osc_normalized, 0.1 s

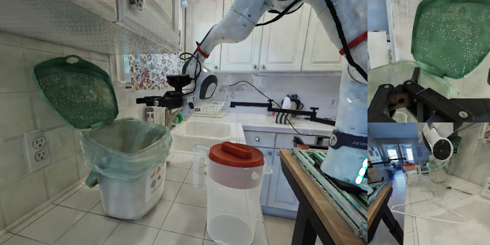R 693 23 295, 64 77 0, 77 -64 0, 89. Camera 390 622 370, 22 -95 -22, -97 -23 1

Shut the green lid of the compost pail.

[0.051, -0.012, 0.020, 0.015, -0.016, 0.014, -1.00]
